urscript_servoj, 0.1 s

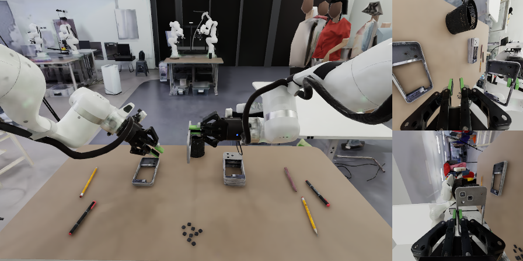R joints -12 23 32 -112 95 112 -43, 569 10 239, 1 100 0, -1 0 -100, 5. L joints 15 19 -27 -110 -51 126 23, 605 145 124, 0 -75 -66, 0 -66 75, 18. Camera -104 -9 585, 89 1 -46, 1 -100 0
servoj([-0.2106, 0.3938, 0.5661, -1.9569, 1.6498, 1.9492, -0.7515]) # right
rq_move(239) # right
servoj([0.2611, 0.3385, -0.4642, -1.9202, -0.8836, 2.1939, 0.3982]) # left
rq_move(198) # left

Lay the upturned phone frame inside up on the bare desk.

rq_move(255) # right
servoj([0.3275, 0.3650, -0.5202, -1.9573, -1.1117, 2.1301, 0.5805]) # left
